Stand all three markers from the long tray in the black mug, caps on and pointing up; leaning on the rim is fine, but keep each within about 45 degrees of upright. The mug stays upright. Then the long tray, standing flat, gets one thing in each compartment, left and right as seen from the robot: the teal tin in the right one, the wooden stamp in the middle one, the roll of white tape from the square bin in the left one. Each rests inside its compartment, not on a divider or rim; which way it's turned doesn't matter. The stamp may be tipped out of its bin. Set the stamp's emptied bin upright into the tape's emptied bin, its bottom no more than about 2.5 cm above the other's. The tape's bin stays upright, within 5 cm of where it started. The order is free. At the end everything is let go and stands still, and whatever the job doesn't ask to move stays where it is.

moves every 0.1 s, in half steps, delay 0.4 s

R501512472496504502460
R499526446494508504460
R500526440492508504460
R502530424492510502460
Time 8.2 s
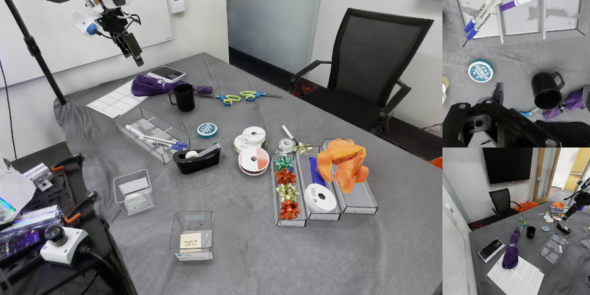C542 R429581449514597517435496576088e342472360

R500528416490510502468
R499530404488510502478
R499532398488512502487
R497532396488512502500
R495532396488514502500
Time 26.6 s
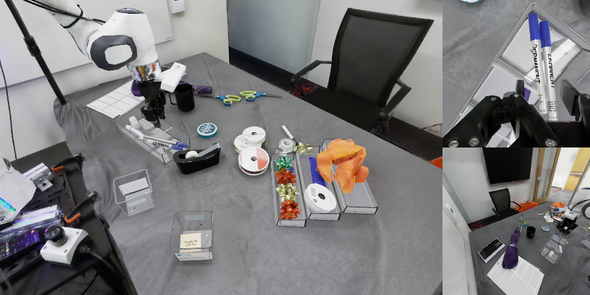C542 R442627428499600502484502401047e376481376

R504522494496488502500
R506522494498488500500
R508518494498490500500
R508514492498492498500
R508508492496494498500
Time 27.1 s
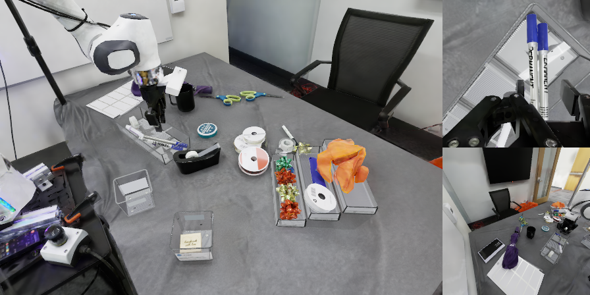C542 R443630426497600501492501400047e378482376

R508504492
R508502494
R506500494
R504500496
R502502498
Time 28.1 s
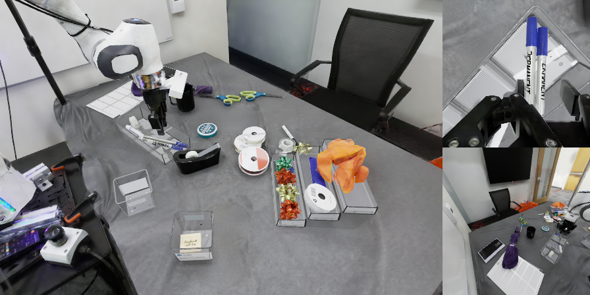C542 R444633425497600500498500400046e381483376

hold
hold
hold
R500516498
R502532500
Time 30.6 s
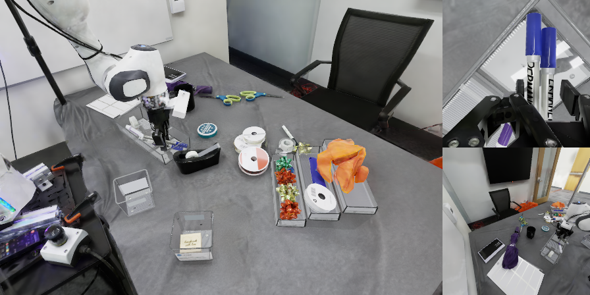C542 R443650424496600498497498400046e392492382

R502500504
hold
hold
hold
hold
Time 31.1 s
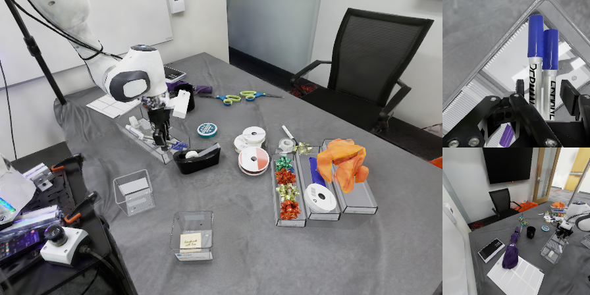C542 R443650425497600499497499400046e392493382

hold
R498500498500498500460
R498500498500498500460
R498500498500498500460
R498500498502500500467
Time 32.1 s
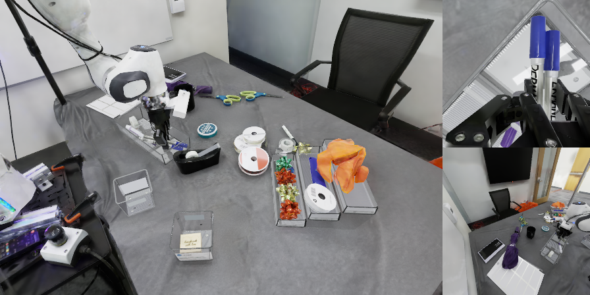C542 R443650425497600500498500400029e392493382

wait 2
R488472498
R478446497
R470418499
R464394497
R470374495498498488490
R476362493499498476490
R484358502497498462490
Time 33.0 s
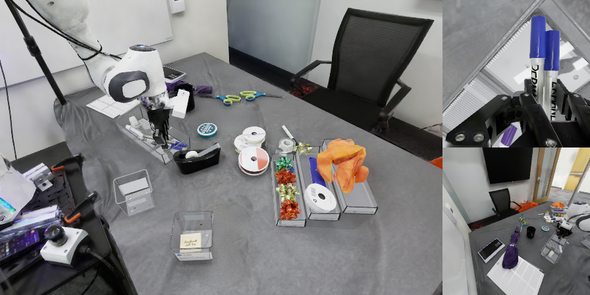C542 R442649425497600500497500400029e391491381

R492360512497500452490
R503380538497502448490
R512402558499502448490
R514430560503504456490
R522448573505504460490
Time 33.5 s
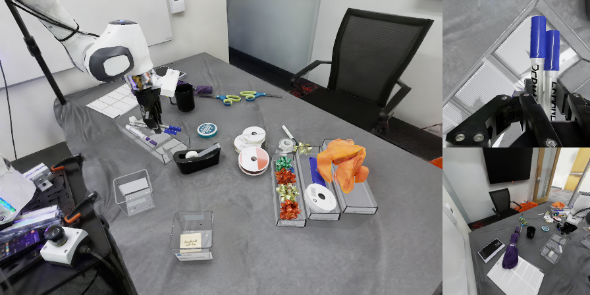C542 R441630426507600500499500400029e377481376

R532458583505504460490
R540460589505504462490
R543464597503504460490
R547468601501504460490
R547474601501504460490
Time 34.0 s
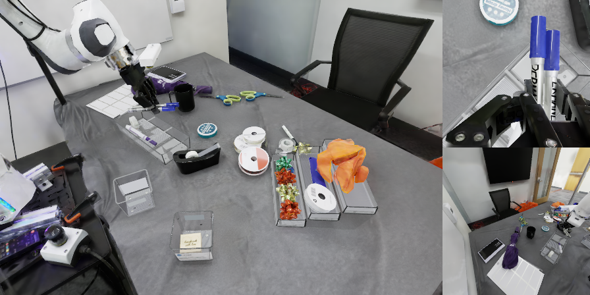C542 R442616435535594498500498400029e365477374

R547474607501504460490
R547474611503502458490
R545474609503502460490
R545474613503502458490
R547474613505502458490
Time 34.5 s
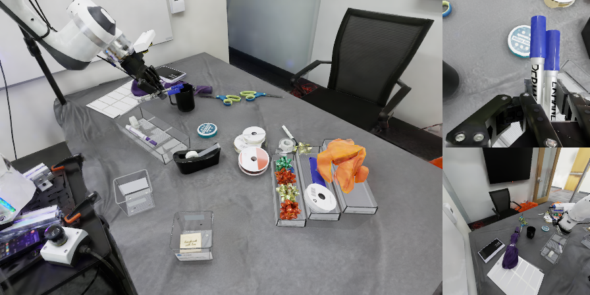C542 R447610449555583499500499400029e366478379

R545474611505502458490
R543474613505500458490
R543472615505500458490
R541472613505500460490
R541474617505500456490
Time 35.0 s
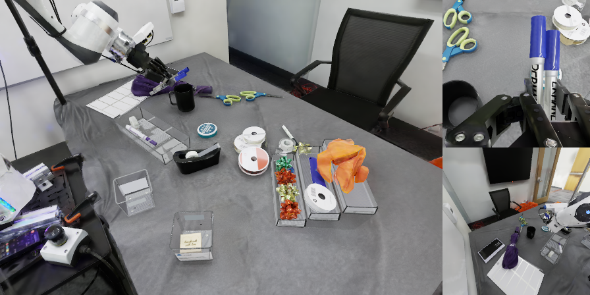C542 R453606464573568498499498400029e370483388

R541476619505500454490
R537482607505500458490
R533500595507500456490
R534514581507500452490
R528530563505500454490
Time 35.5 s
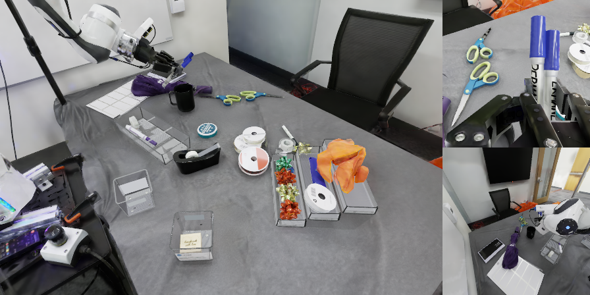C542 R460602480587549498499497400029e374490399

R521542551505498458490
R509546542507498470490
R503544540507498480490
R499540536506498488490
R499534534508498490490
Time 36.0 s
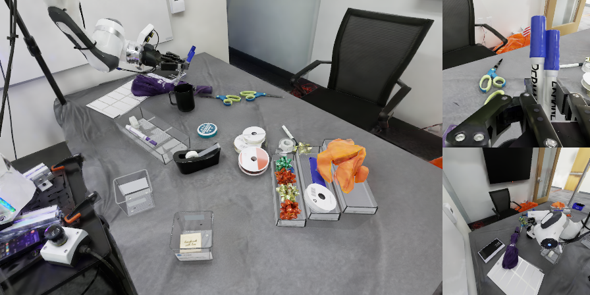C542 R464604491597526498499497400029e376501412

R499532530508498492490
R497532528506498492490
R499520526506498492490
R499516526506498492490
R499514526506498492490
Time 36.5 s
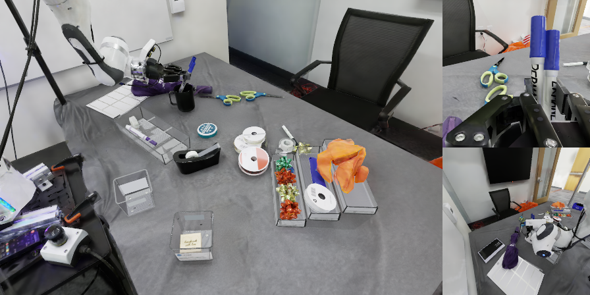C542 R464615493598520498498497400029e378511419

R497512526506498492490
R499506524506498492490
R499504522506496490490
R500502518506496490490
R500502516506496490490
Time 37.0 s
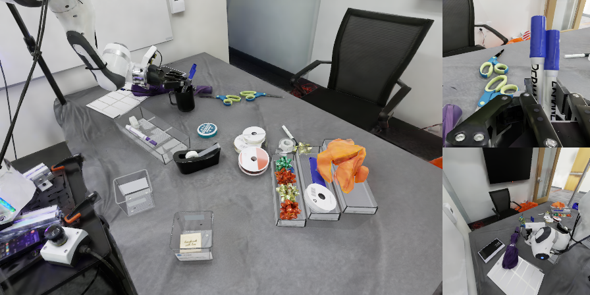C542 R463622493598521497498497400029e379515422

R498500516506498490490
R498498516506498492490
R496498516506498492490
R498494516506498492490
R498494516506498492490
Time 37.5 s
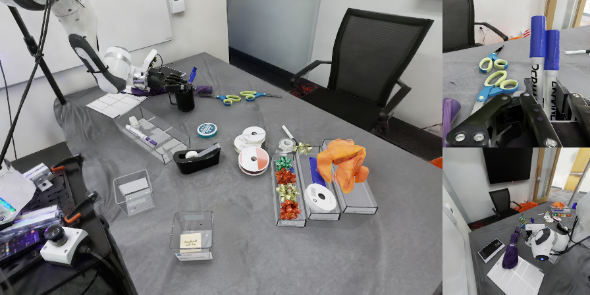C542 R463625492598521498498497400029e379517423

R498492518506496492523
R498490518506496492523
R498490518506496492523
R498490518506496492515
R498490516504498492506
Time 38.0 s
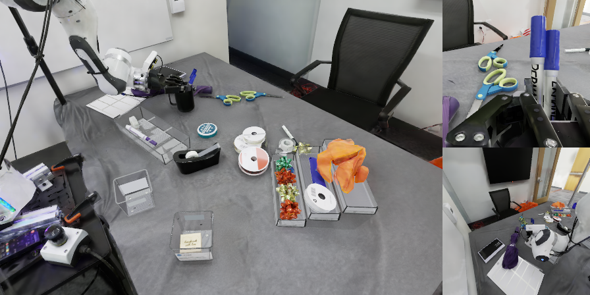C542 R463627492598521497498498400029e379517423

R500492512502498494500
R502496510
R504500504
R504502500
R504502498
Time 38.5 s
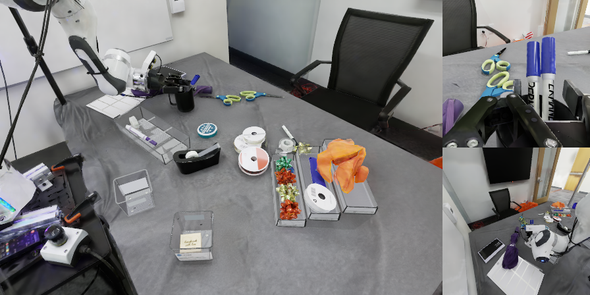C542 R462626493598519499499499400052e378518424

hold
hold
hold
hold
hold
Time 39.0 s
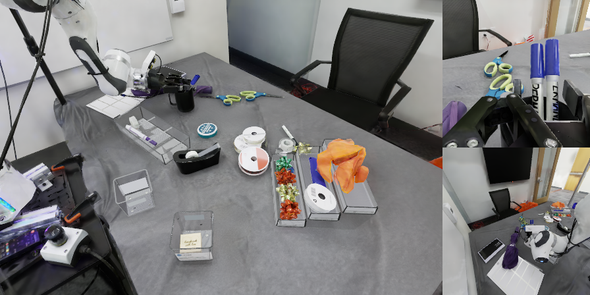C542 R463625494598517500500500400052e377518424

hold
R472480499
R444460498
R423452480502504512472
R407448457503506524472
R423452448501508526476
R434464428503510536485
R444482414505510548495
R449496401504512558500
R449498395504512560500
R447496393504512562500
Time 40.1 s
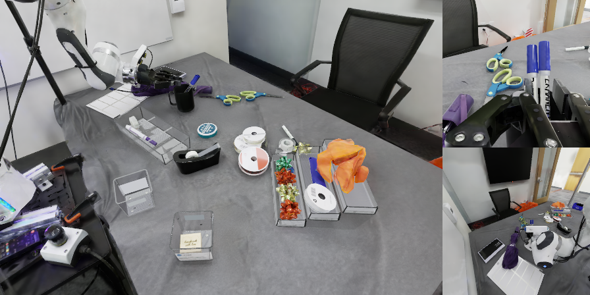C542 R453621494598522499498502400030e375512422

R441496394506510562500
R435494398506510560500
R435494398506510560500
R433494400506510560500
R433494402508508560500
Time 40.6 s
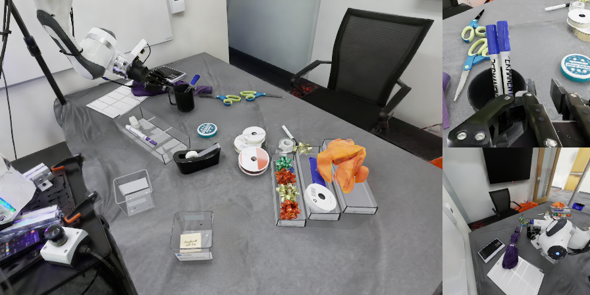C542 R446622480585552492488506401025e375498409

R432492406510508558500
R434492406510508556500
R434490408510508556500
R434490410512508556500
R436490414513508554500
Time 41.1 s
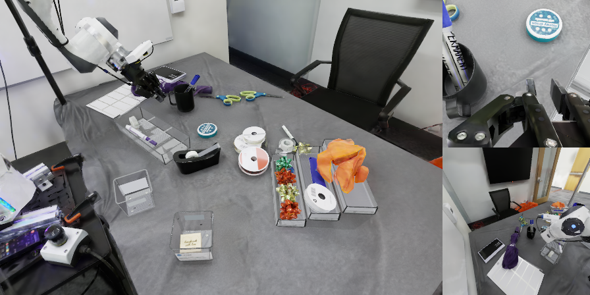C542 R438625464560579489477504403025e374487395

R440492418515508552500
R448496429515508550500
R454502439515508550500
R467512459515508550500
R477522473513508550500
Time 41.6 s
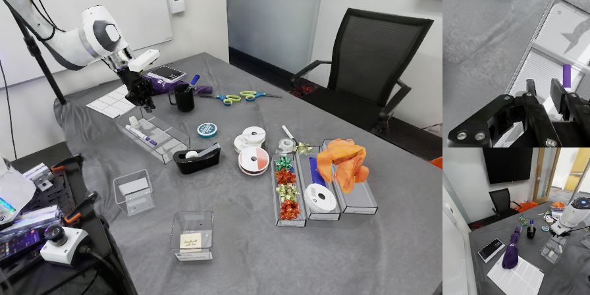C542 R429627448526596489468498405025e372482384

R484534486511508546500
R488544498511506544500
R492556506509504534500
R492566508507502526500
R492566510506500516500
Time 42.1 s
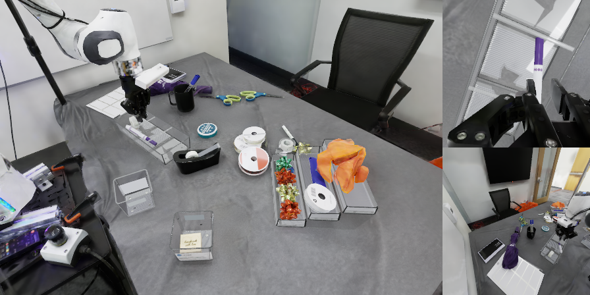C542 R423629438494600495462493408025e374481379

R492560508506500510500
R500540508506498504500
R506534506
R510528504
R512526502
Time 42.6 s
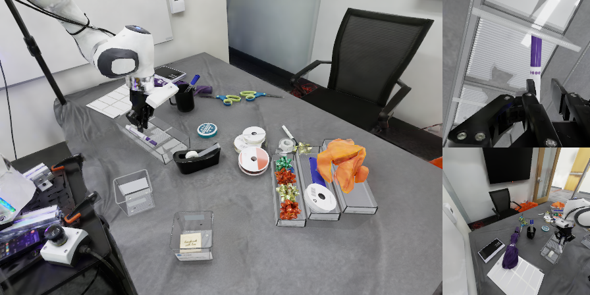C542 R421640437477597498460489409025e385487380

R510520500
R510520500
R508518500
R508520500
R508518500
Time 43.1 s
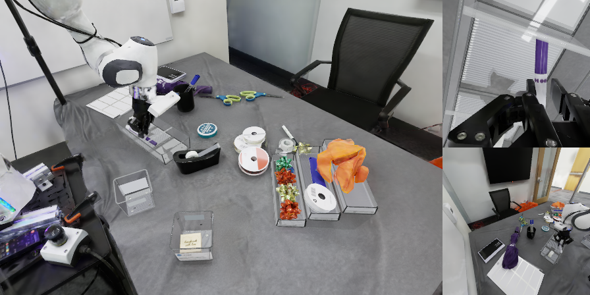C542 R420646437474597500459489409025e390491381

R508516500
R508514500
R510510502
R510506502
R510504502
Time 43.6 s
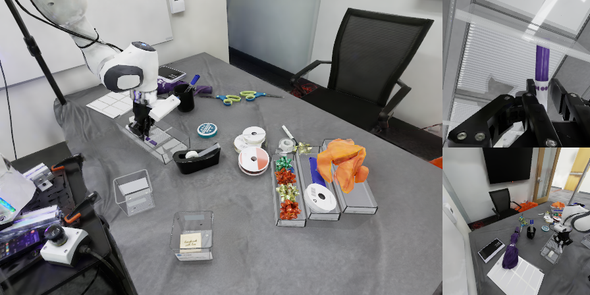C542 R419650437474597500460489409025e393493382

R510502502
R510502502
R508500500
R504500500
hold
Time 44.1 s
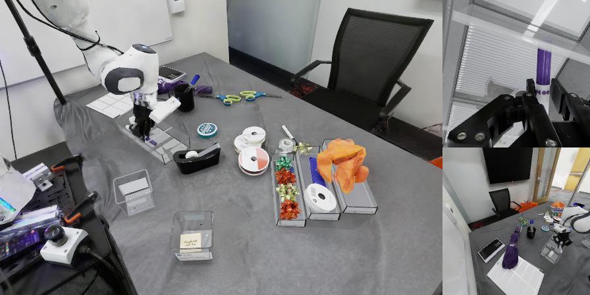C542 R419651437474597500460489409025e394494382

hold
hold
hold
R498498498500502500476
R498498498500502500476
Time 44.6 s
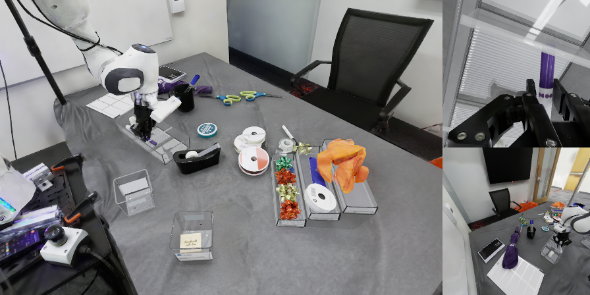C542 R421651437476597500461491408025e394494383

R498498498500502502479
R498498498500502502486
R498498498500502502486
R498498498500502502486
hold
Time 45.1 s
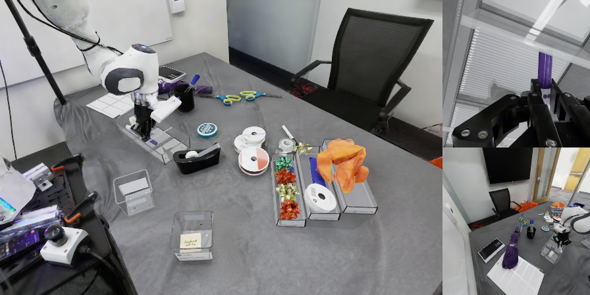C542 R421651437476597500461491408015e394494383

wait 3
R490472506
R482446512
R476418517
R472398517
R478384509494494486490
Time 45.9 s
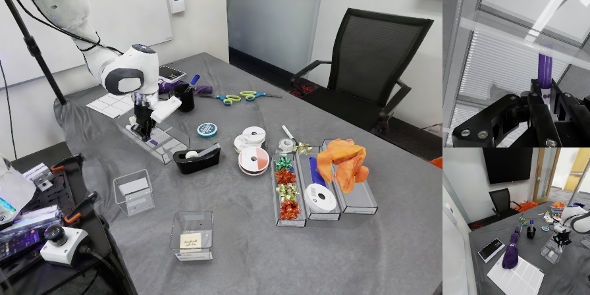C542 R421651437476597501460491409015e393493382

R482378500493492476490
R490378496489492462490
R494378496487492452490
R510392510485490446490
R521404527486490442490
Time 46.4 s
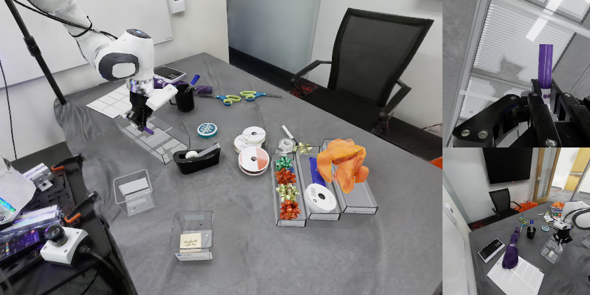C542 R419640442477597502461492408015e385487380

R537424545490490442490
R548440559492492444490
R541462549495494458490
R548470559495494460490
R556474570495494460490
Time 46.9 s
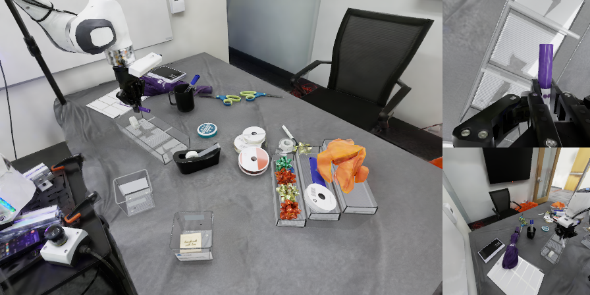C542 R420621445505600494466496406015e367478378

R552480565495496464490
R554482575495496464490
R558484582493496460490
R552486573495496464490
R554486583495496462490
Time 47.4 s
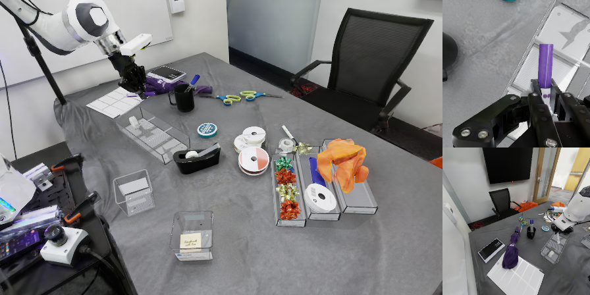C542 R427614453532594492472501404015e363478380

R560484588495494460490
R554486579495494464490
R556486586497494462490
R560484590497494458490
R552488579497494462490
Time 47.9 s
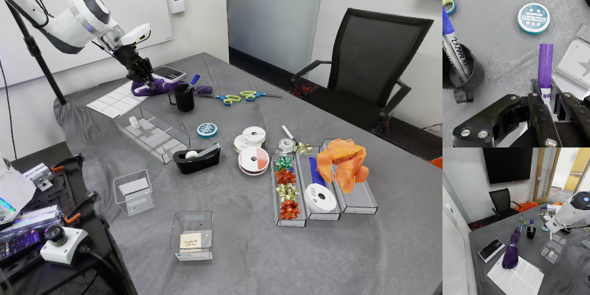C542 R435610464552585490477502403015e368481385

R554486585497494460490
R556484592497492458490
R550486583499494462490
R552486589499492460490
R556484594497492456490
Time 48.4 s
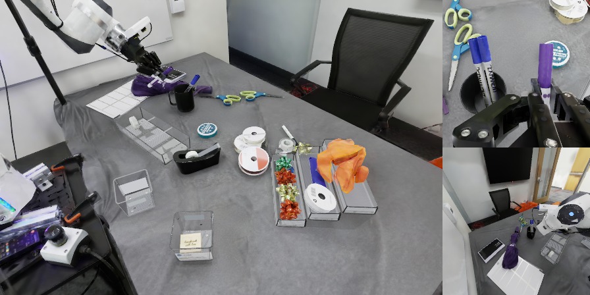C542 R444606475570570489482503402015e372485394

R550486583499492462490
R550494587499492458490
R550498589497490452490
R544512581497488448490
R536530575497488446490
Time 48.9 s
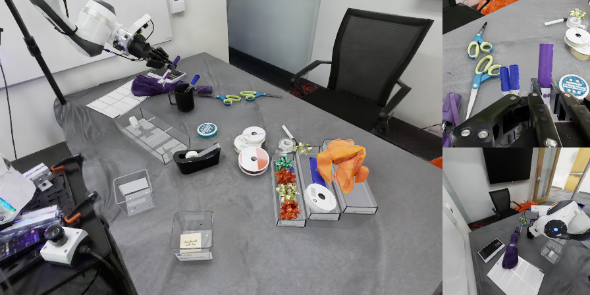C542 R452602486585552490488502401015e374492403

R522544561499488452490
R517548552499488458490
R511550548503490470490
R507548548505492480490
R505548546506494488490
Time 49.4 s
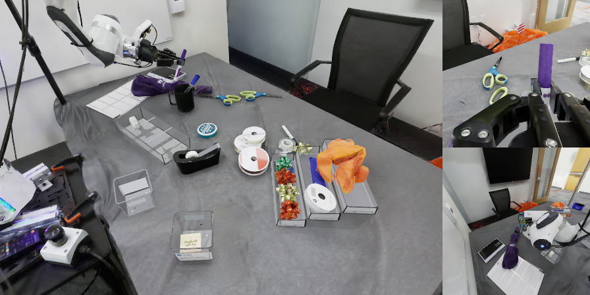C542 R460602495596527493493499400015e376503414

R503546544506496492490
R503532538506496494490
R501530532506496494490
R499528528506496494490
R497528526506496494490
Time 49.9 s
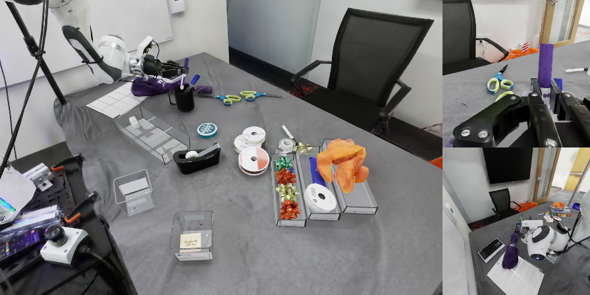C542 R461612499599516496496497400015e376514422

R497522526506496494490
R497520522506496494490
R497516520506494494490
R498516516506494494490
R498514518506494494490
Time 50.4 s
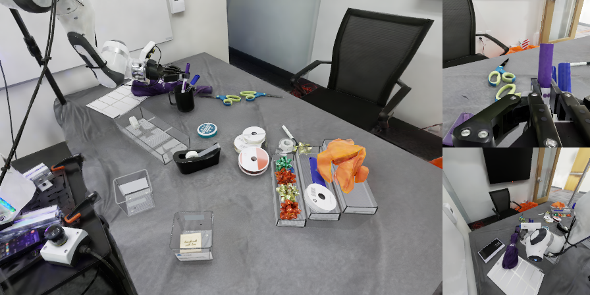C542 R461618500599516495496497400015e377518425

R496512516506494494490
R496512516506494494490
R496508518506494494490
R495506520506494494490
R495502520506494494518
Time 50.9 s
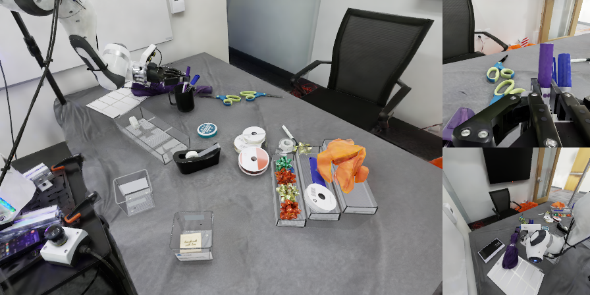C542 R462621499598517495495497400015e378520425

R495502522506494494518
R495502522506494494518
R495502522506494494509
R495502520506494494500
R498502514504496496500
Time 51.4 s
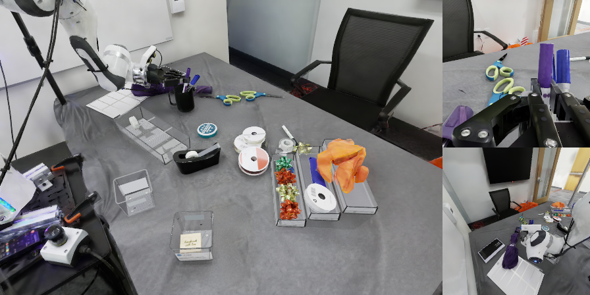C542 R462622499598517495495497400019e378521426

R502502508
R504500502
R504500500
hold
hold
